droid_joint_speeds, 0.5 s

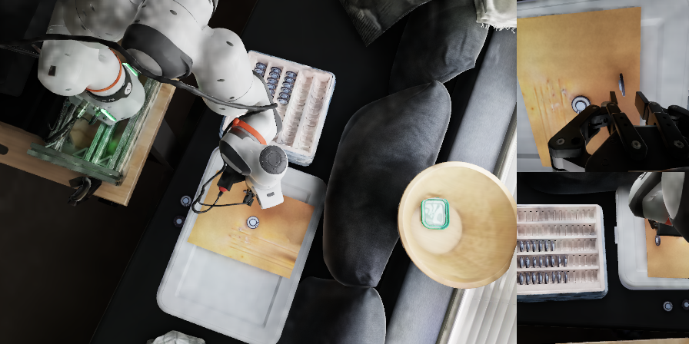R joints 10 40 -17 -130 16 162 -15, 455 -110 -95, -13 -8 -99, 8 99 -9, 32. Camera 553 -318 1200, -7 20 -98, 94 34 0

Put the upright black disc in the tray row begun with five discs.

[-0.10, 0.14, 0.09, 0.06, 0.02, 0.07, -0.11, 0.63]
